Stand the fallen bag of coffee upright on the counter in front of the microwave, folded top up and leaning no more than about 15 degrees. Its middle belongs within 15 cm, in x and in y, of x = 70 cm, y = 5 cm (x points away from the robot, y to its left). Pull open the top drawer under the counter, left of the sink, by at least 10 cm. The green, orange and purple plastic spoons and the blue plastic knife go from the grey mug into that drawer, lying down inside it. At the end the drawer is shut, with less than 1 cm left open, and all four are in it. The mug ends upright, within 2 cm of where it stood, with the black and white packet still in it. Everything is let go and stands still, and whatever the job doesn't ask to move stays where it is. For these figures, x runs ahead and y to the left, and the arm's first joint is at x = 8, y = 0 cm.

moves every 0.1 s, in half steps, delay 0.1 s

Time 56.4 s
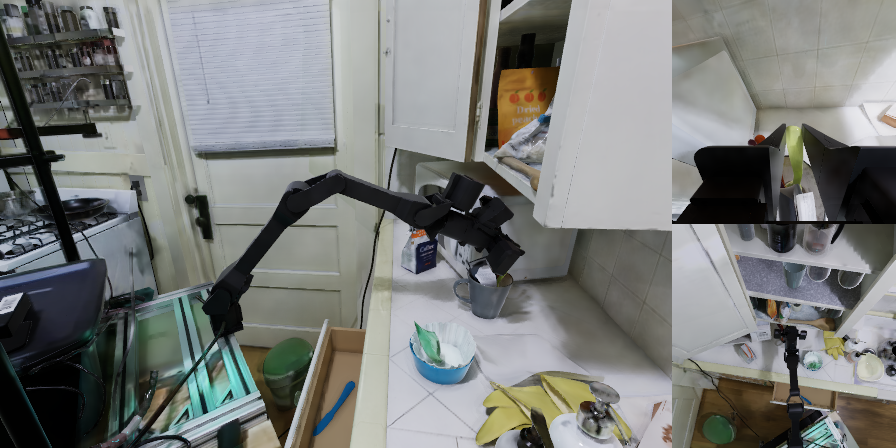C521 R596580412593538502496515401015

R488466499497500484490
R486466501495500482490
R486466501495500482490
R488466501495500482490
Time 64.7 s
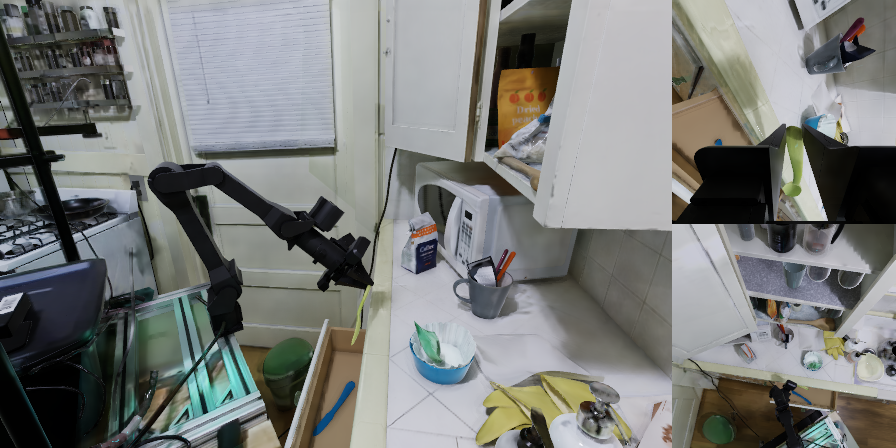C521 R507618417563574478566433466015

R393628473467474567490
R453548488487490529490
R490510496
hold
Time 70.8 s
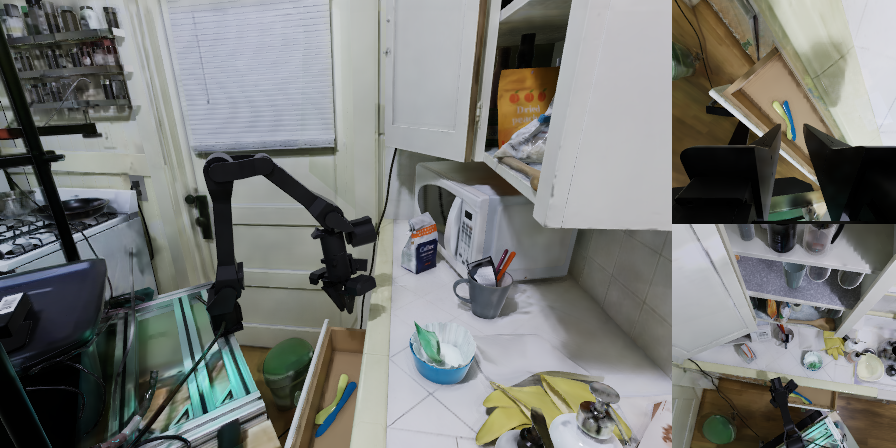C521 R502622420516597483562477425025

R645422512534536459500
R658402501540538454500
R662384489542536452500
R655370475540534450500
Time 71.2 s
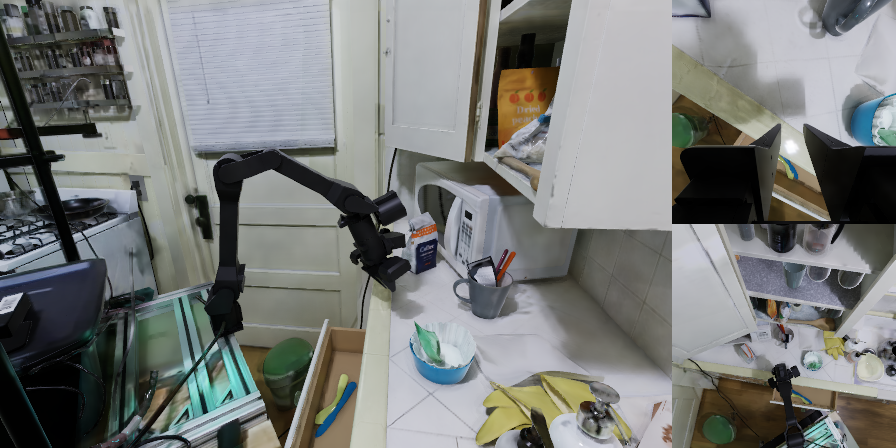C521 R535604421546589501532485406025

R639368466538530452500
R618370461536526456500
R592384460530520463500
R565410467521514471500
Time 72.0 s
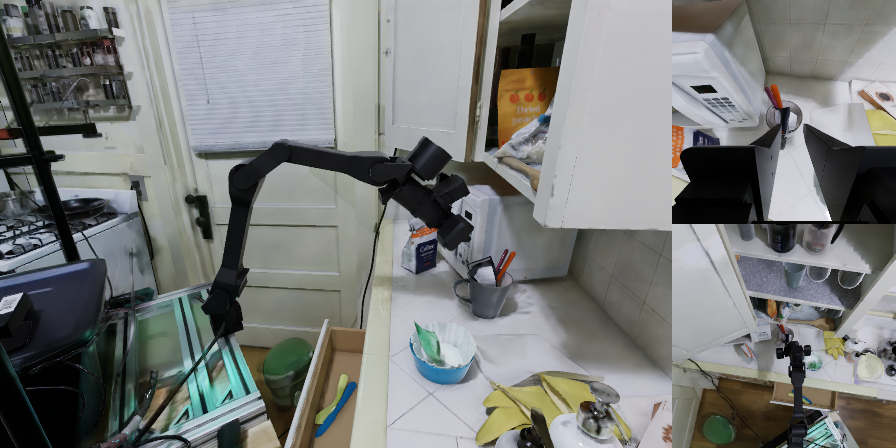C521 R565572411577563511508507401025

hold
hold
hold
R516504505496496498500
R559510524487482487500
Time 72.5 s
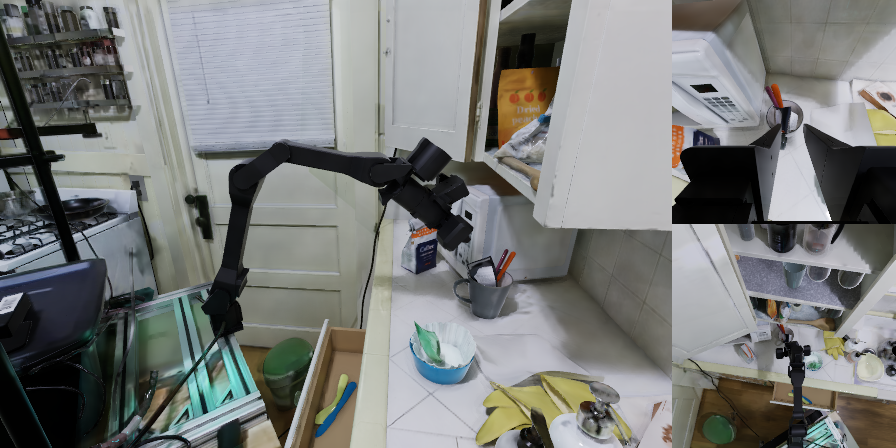C521 R566573412577563511508507401025

R604526550477466475500
R627540567469454467500
R625550575466454463500
R601548568471462465500
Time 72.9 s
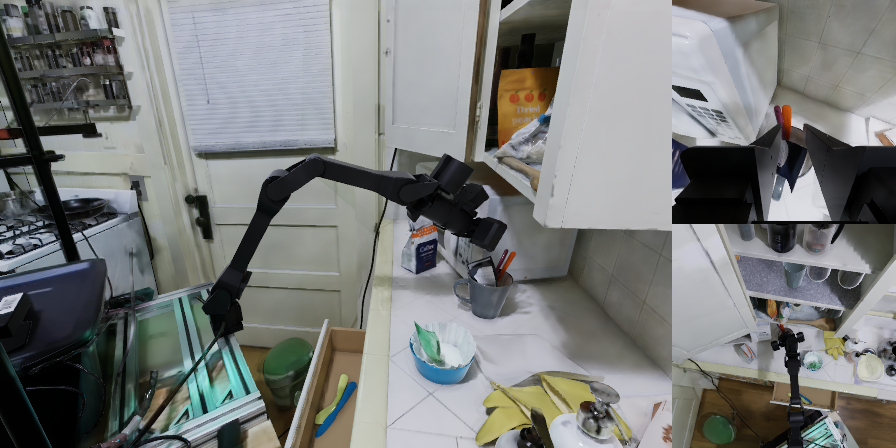C521 R589581423584550522535484408025

R562532545481476477500
R523514521492488490500
R504500504
hold
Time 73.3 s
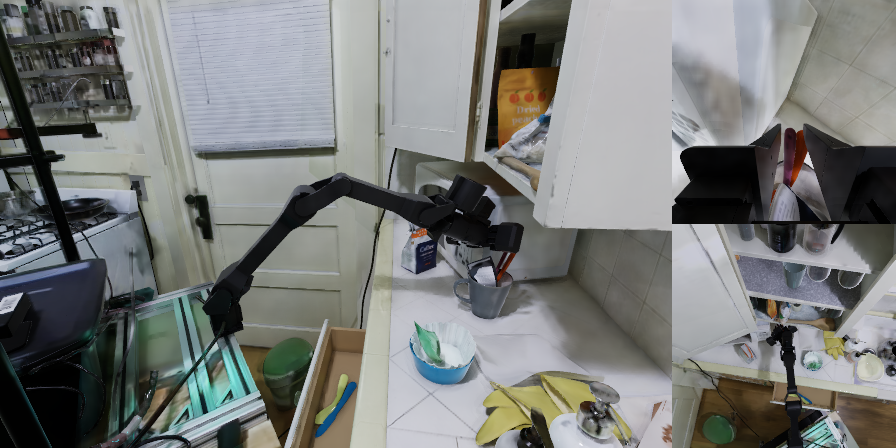C521 R597586429585544528543473414025

hold
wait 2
R506506504500500504500
R510512506500500508500
R512518505498498510500
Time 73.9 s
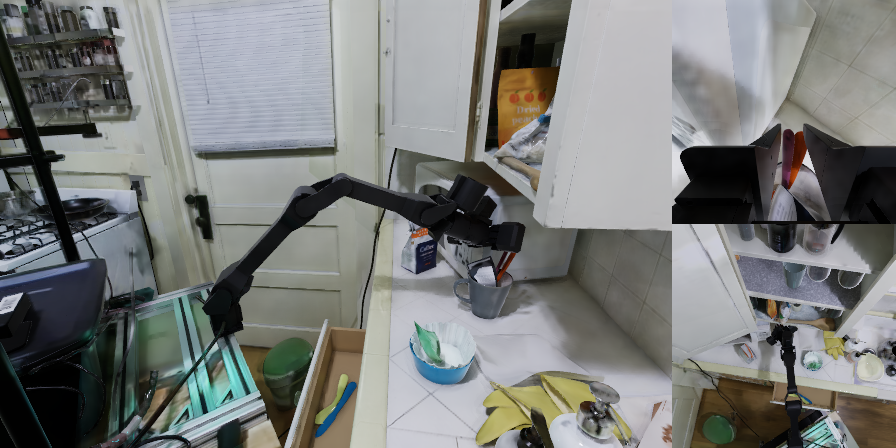C521 R598586429584546528543473414025

R510522506498498508500
R508520502498498508496
R506520502498498508500
R506520498498498508500
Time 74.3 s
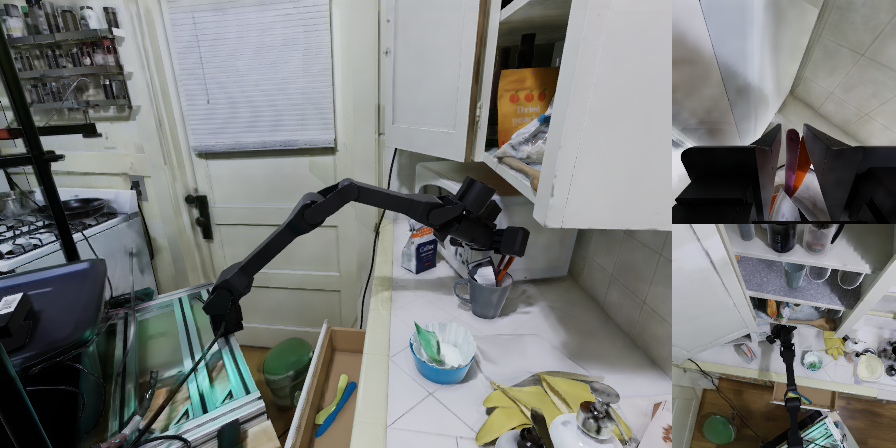C521 R599590430582550529545475414022

R504518496500498508500
R502518496500498508500
R502520498498498508500
R502512498
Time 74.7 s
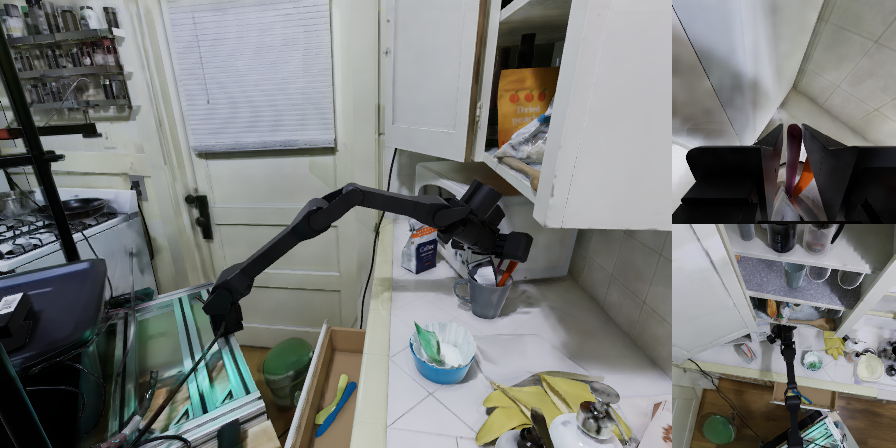C521 R600593429578554530548478415021

R502506500
R504502498500500500494
R504500498500500500494
R502502498500500500492
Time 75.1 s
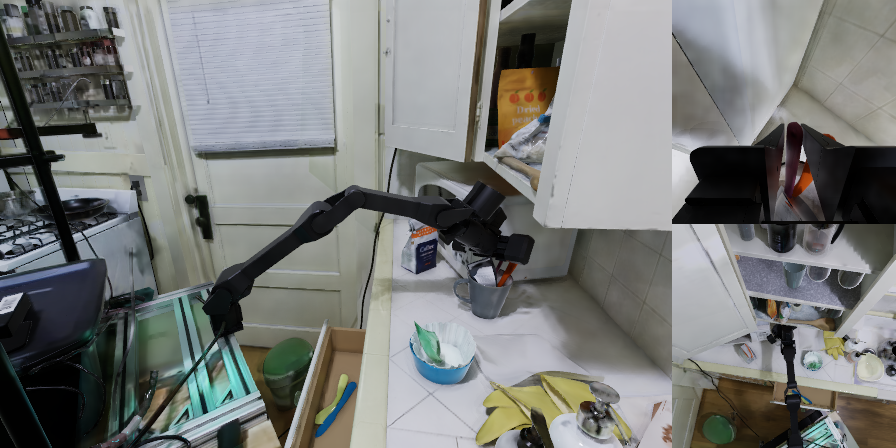C521 R601594429577556530549478415015

R502500498
R502502500500500500494
hold
R502502500500500500492
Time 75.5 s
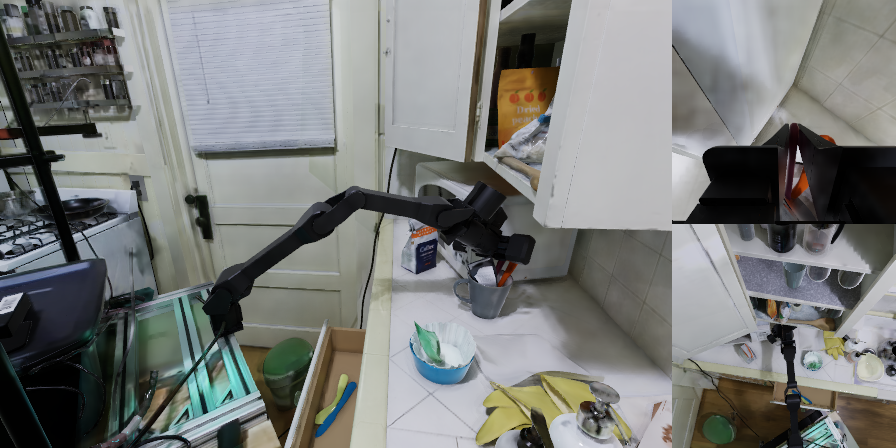C521 R601594429577556530549478415007

R502504500500500500493
R498492498504502496494
R494478496508504492494
R492470492507506488494
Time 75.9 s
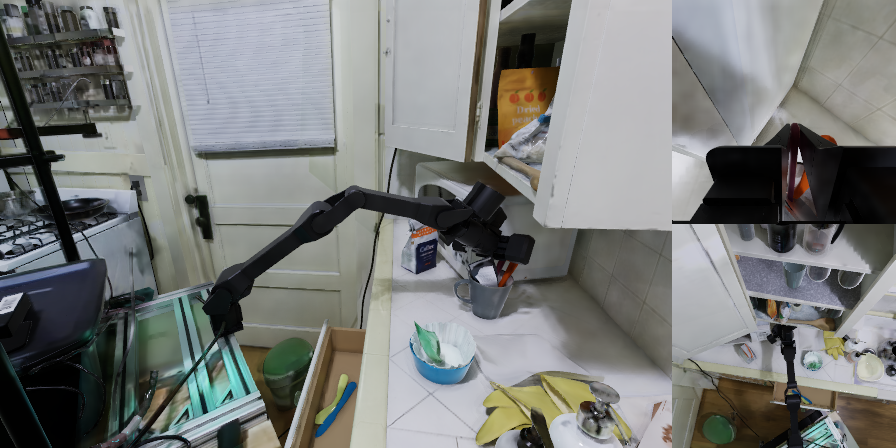C521 R600593429579553530547479415006

R494470496508506490494
R494472496507506488495
R492474496507506488495
R492470494507506488495
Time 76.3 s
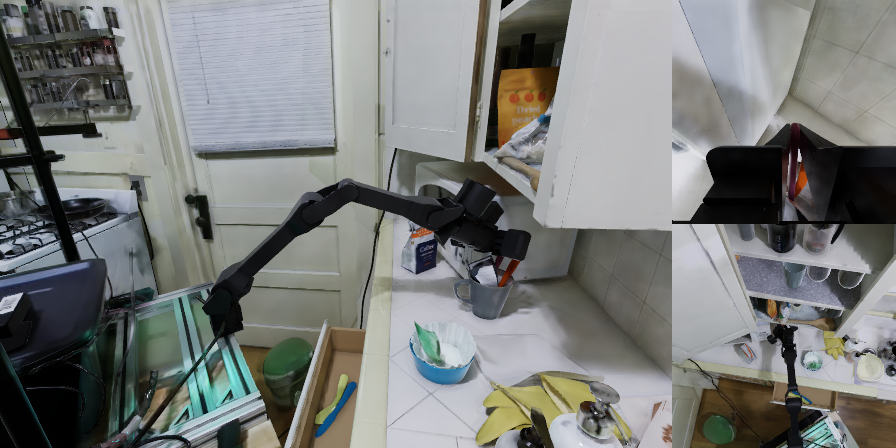C521 R599588428584546530543479412006

R496472496508504490495
R494474496508504490495
R492472496507506488495
R490468498509506488495
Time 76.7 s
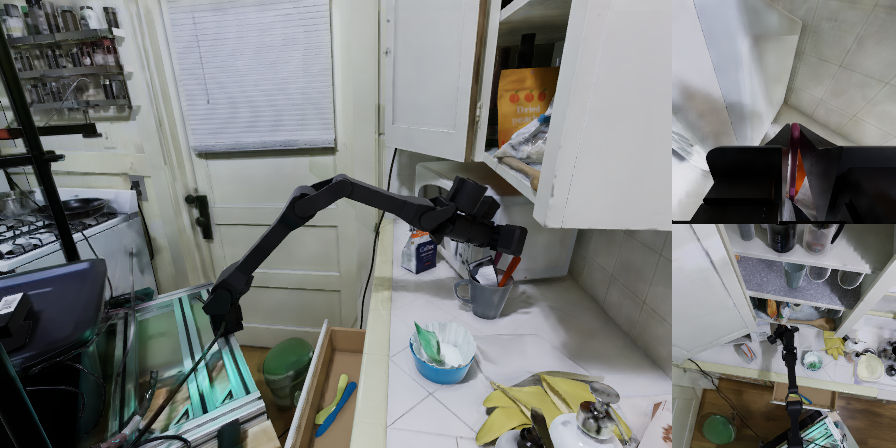C521 R598582427588537529537481409006

R494472498507504488495
R492472498507504488495
R490472494507506488495
R490468496509506488495
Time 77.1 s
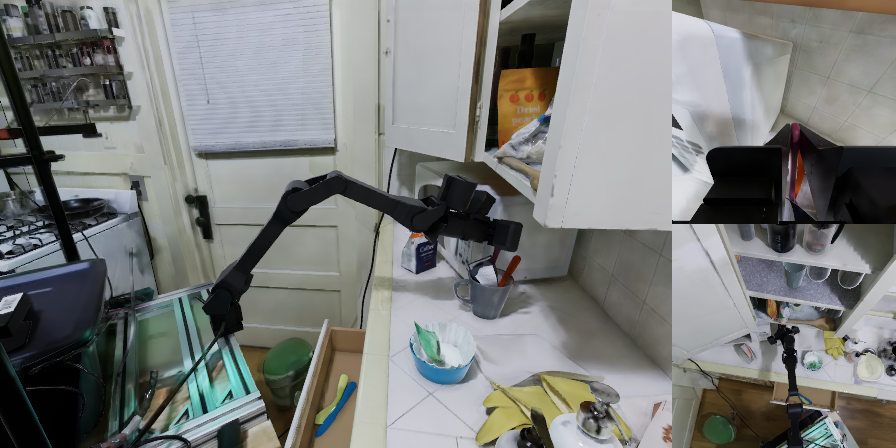C521 R596578426592529527533482407006

R492472496508506490495
R492474498507506488495
R490472496507506486495
R488470497509506486495
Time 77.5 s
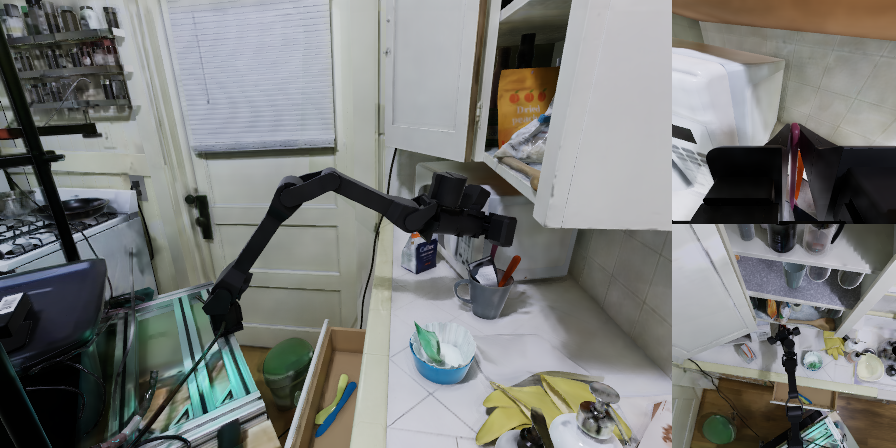C521 R594572426595518524527485405006

R490472498508506490495
R490474498508506490495
R490472496509506488495
R490470494509506486495
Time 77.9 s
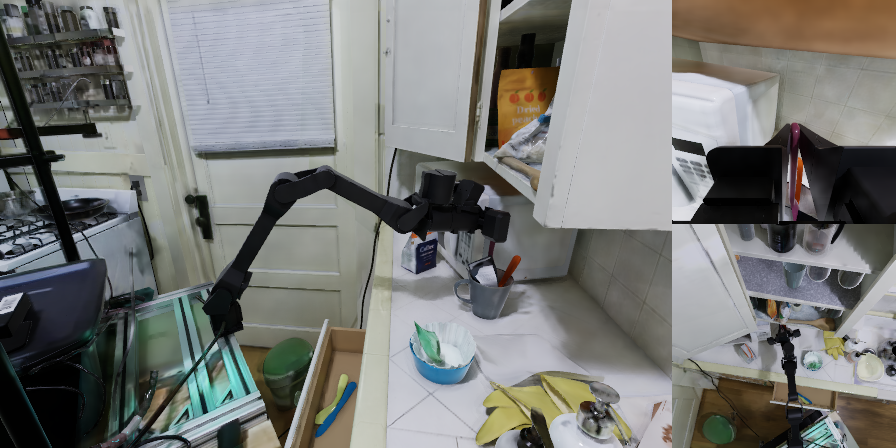C521 R592566425597509520522488403006

R490474496508506490495
R490474496508506492495
R490472492508508492495
R490470492508508490495
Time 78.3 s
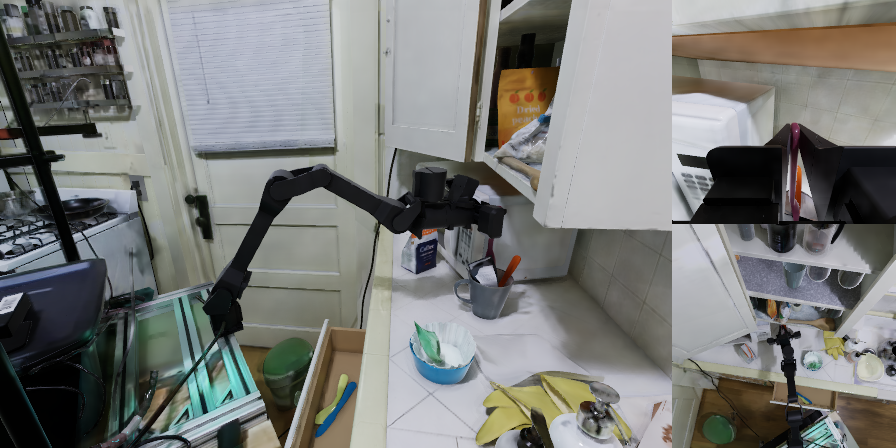C521 R590561424599502516516492402005

R492474492508506492495
R490474494508506492495
R488474493508506490495
R486474491508506490495
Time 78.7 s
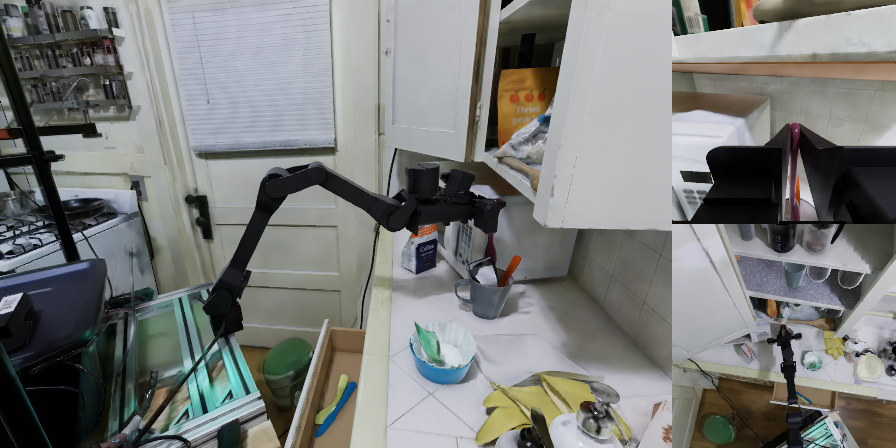C521 R588556422599495511511496401005

R488478493506504492495
R484480497504504490495
R478484497503504488495
R476484495505502486495
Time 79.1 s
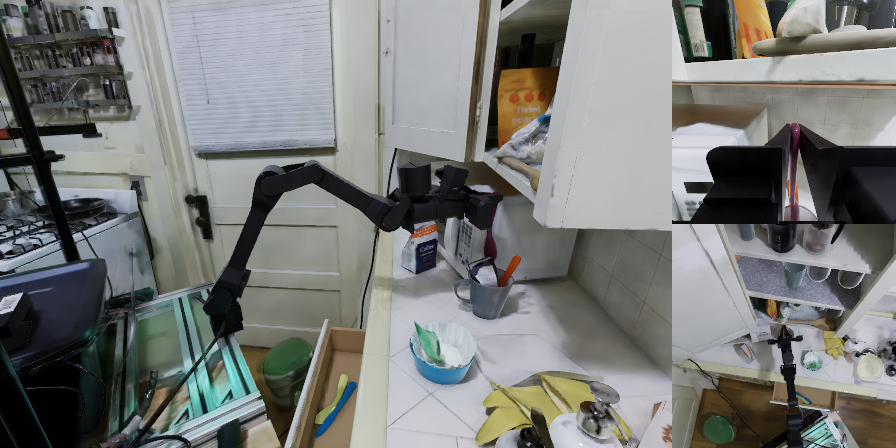C521 R585552421599488508508498400005

R478484497503502488495
R480488497502500490495
R482488497502500490495
R482490499502500490495
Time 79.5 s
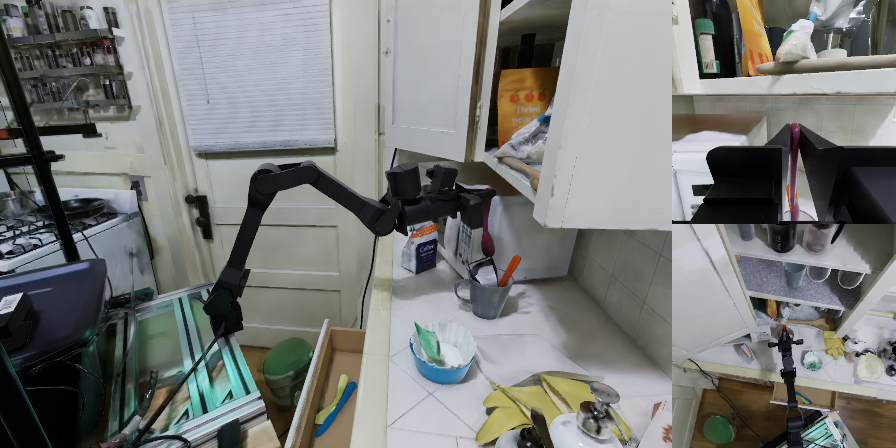C521 R581550420598480507507499400005

R484492499502502490495
R486492499502500492495
R486492499502500492495
R490494498
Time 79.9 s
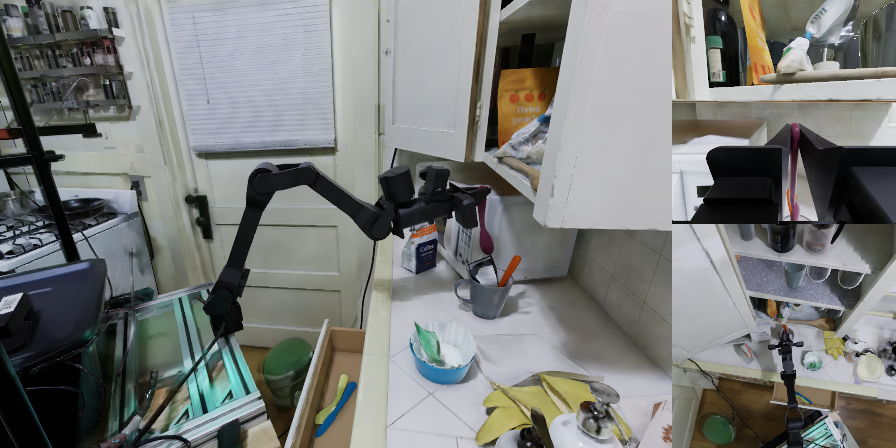C521 R578548420597475506506500400005

R490492498502500494495
R492494498
R490494498502500494495
R492492500
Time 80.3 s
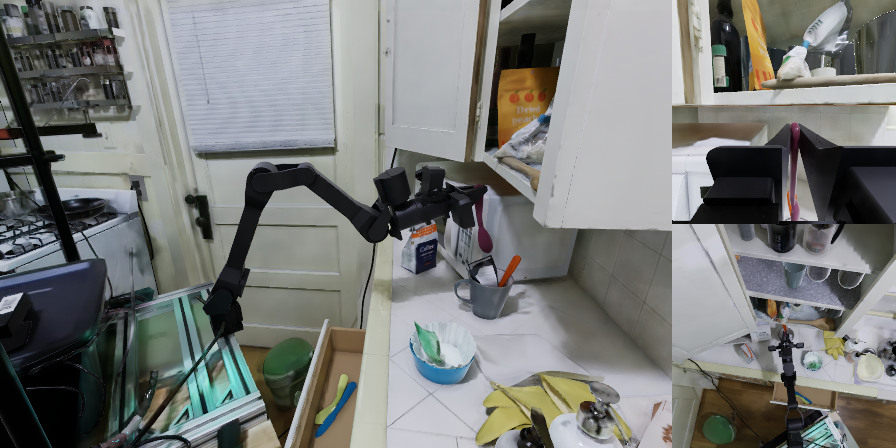C521 R576547420596471506507500400005

R492494500500502496495
R492494500500500494495
R492496500
R490494502502500494495
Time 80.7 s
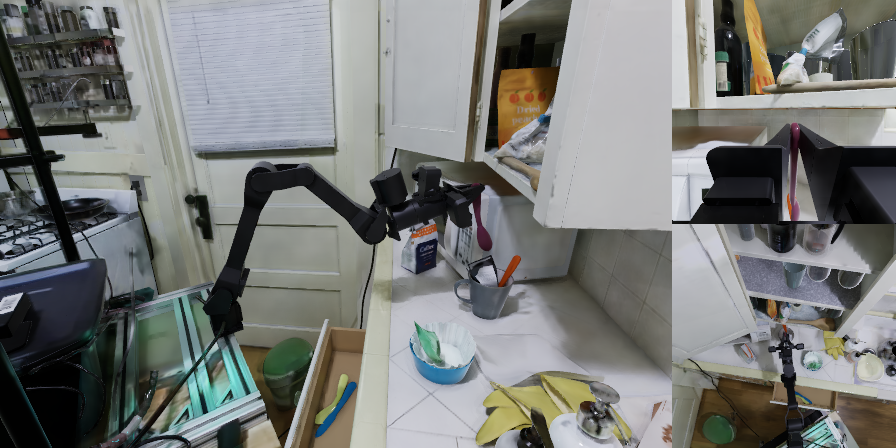C521 R575546420594467506506501400005

R490496500
R490494500500500494495
R492496500
R494496500502500496495
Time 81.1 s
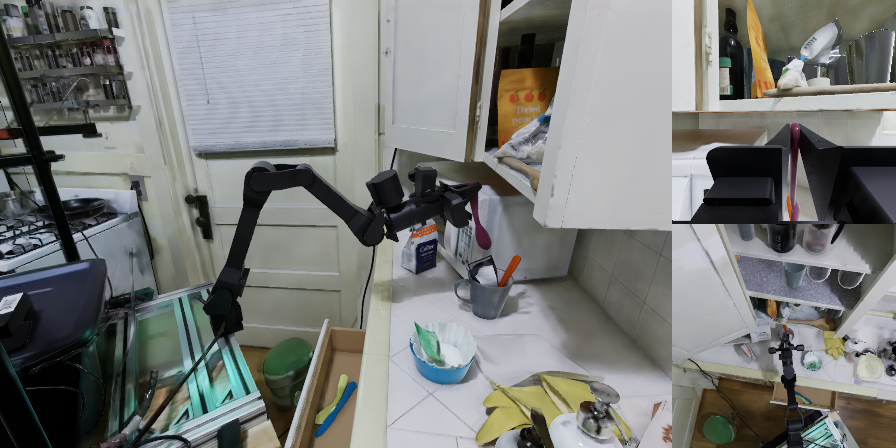C521 R573545420593465505506501400005

hold
hold
hold
hold
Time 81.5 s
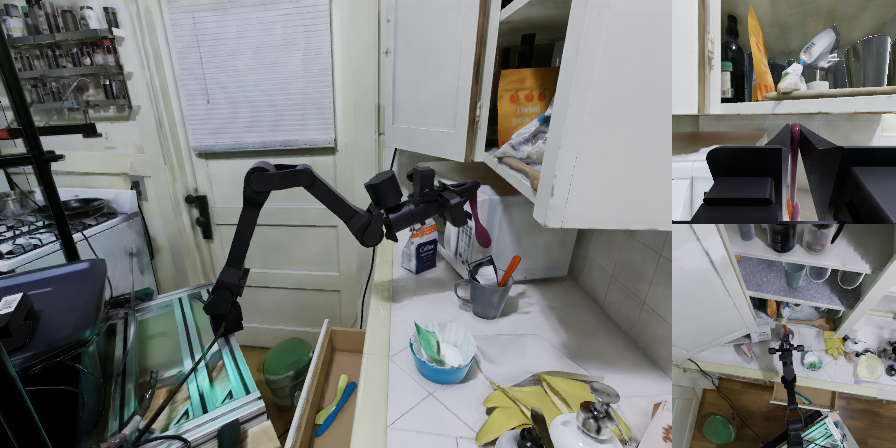C521 R572545420593464505506501400005

hold
R494500504498500502495
R483500515492502508495
R465506526487504515495
R445512532481506523495
R425522535475508529495
